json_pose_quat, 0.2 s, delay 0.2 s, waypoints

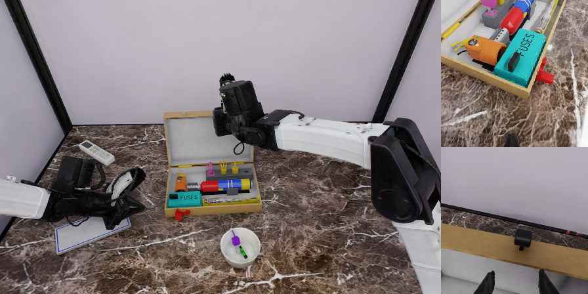R 509 -14 207, 89 22 -39, 25 -97 2, 39. L 314 211 51, 39 -68 -62, -87 -50 1, 0. Camera -169 -1 663, 76 0 -65, 0 -100 -1
{"right": {"position": [0.509, -0.014, 0.207], "rotation": [0.063, -0.827, -0.109, -0.548], "gripper": 0.039}, "left": {"position": [0.314, 0.211, 0.051], "rotation": [0.222, 0.781, -0.448, 0.375], "gripper": 0.000}}

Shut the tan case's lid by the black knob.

{"right": {"position": [0.519, -0.014, 0.215], "rotation": [0.030, -0.821, -0.039, -0.569], "gripper": 0.038}, "left": {"position": [0.293, 0.221, 0.055], "rotation": [0.259, 0.738, -0.496, 0.378]}}
